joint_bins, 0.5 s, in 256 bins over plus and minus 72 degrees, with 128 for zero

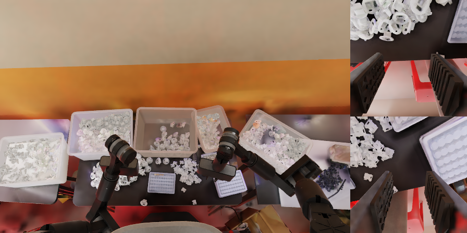R joints -55 72 43 -117 49 123 84, 311 -201 127, -7 3 -100, -31 -95 -1, 31. L joints -98 -115 135 -116 6 149 -38, 324 184 147, -20 4 -98, -12 -99 -1, 43. Camera 65 -17 1242, 44 -3 -90, -5 -100 1

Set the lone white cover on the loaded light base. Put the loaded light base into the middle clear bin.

110 138 119 128 113 119 160 98 143 132 151 135 123 111 109 136
